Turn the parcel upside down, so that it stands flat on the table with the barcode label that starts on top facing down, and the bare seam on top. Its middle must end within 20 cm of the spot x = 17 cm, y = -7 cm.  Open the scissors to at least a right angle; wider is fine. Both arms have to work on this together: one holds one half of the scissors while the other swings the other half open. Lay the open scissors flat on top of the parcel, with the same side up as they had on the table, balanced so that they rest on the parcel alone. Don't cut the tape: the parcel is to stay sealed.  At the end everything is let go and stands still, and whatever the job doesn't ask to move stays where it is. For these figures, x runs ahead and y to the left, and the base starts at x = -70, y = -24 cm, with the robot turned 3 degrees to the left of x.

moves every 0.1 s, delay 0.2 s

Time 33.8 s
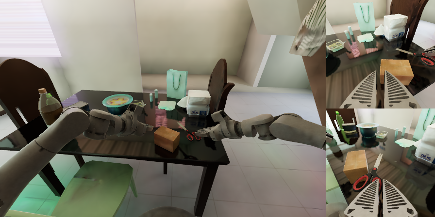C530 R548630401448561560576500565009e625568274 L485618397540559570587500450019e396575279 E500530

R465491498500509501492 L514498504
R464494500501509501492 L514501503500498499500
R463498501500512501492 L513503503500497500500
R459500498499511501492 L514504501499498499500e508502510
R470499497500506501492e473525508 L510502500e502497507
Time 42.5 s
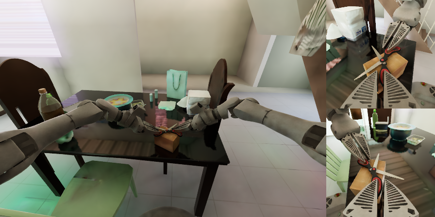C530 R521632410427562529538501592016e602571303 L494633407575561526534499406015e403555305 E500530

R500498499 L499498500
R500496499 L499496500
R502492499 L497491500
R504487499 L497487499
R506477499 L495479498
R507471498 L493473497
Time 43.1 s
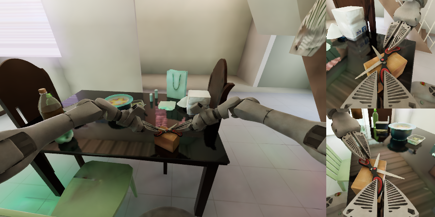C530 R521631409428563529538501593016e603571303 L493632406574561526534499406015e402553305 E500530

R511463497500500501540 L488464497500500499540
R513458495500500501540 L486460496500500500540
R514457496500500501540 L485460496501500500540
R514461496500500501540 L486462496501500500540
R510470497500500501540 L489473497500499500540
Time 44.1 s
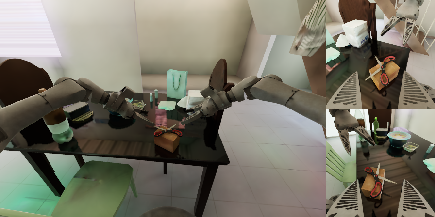C530 R530606406428563529537501593117e612561302 L484608403575561526534499406117e394543299 E500530

hold
hold
hold
hold
hold
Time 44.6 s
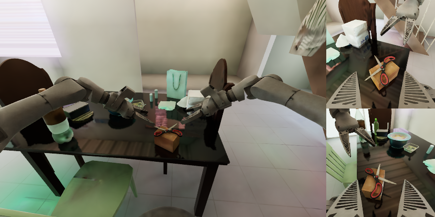C530 R530606406427562528537501593118e612561302 L484607403575561526534499406118e394543299 E500530

hold
hold
hold
hold
hold
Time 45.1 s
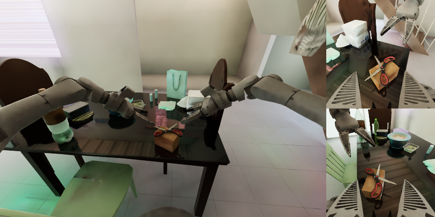C530 R530605406427562528537502593118e612561302 L484607403575561526534499406118e394543299 E500530

hold
hold
hold
hold
hold
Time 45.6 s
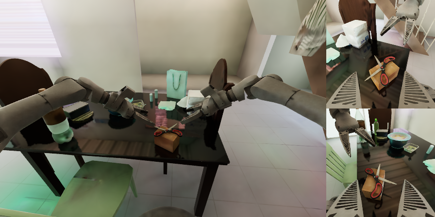C530 R530605406427562528537502593118e612561302 L484607403575561526534499406118e394543299 E500530

done
